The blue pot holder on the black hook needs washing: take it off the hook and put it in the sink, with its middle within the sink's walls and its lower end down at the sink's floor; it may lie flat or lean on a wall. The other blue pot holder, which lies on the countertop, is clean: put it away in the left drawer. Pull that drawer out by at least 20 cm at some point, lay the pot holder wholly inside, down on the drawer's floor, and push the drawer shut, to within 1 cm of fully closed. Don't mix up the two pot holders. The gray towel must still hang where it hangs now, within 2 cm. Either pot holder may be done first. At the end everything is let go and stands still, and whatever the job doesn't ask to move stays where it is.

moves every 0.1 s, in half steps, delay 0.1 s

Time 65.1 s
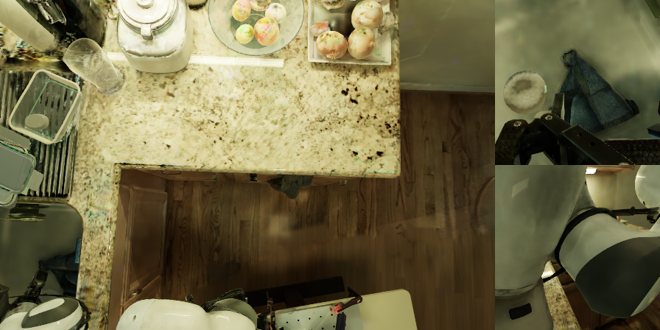C583 R345753189455587522546501589087e491679174

hold
R496500501
R496500501
R494498499
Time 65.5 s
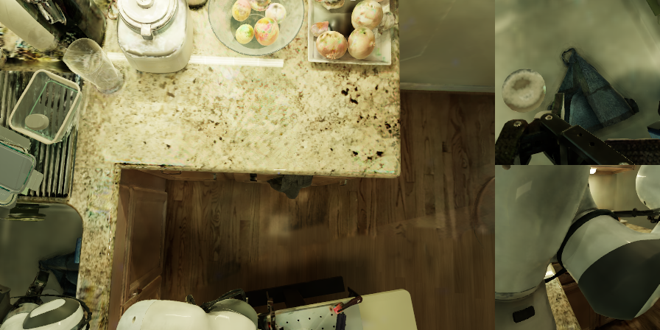C583 R345753189455587523545500589087e491679174

R494498499
R496498501
R496500501
R496500501
R496500501
R496500501
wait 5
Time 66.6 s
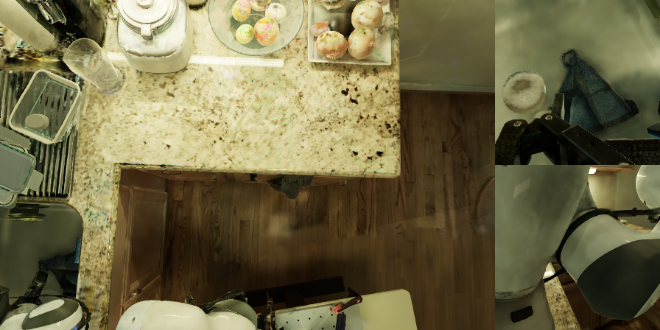C583 R345753189455586523546500589087e491679173

hold
hold
hold
hold
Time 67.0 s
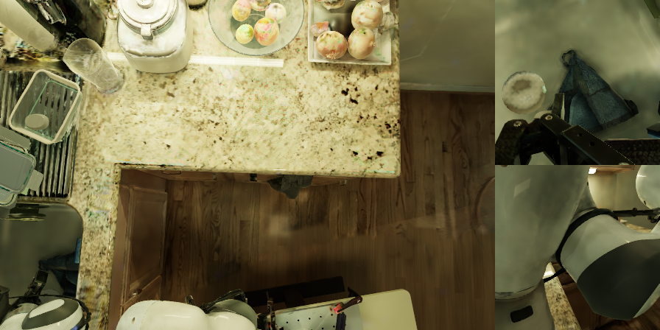C583 R345753189455586523546500589087e491679173

done
